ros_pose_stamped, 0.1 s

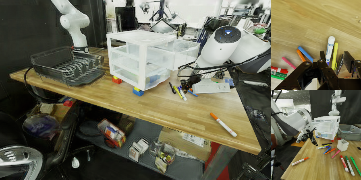R 556 9 76, 38 -23 -89, 45 89 -4, 33. Camera 180 530 445, 74 -39 -54, -46 -89 1
pose: {position: {x: 0.5564, y: 0.0089, z: 0.0760}, orientation: {x: 0.221, y: 0.948, z: -0.071, w: 0.219}}
gripper: {position: 0.0335}

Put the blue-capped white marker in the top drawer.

pose: {position: {x: 0.5614, y: 0.0083, z: 0.0649}, orientation: {x: 0.230, y: 0.949, z: -0.053, w: 0.209}}
gripper: {position: 0.0338}
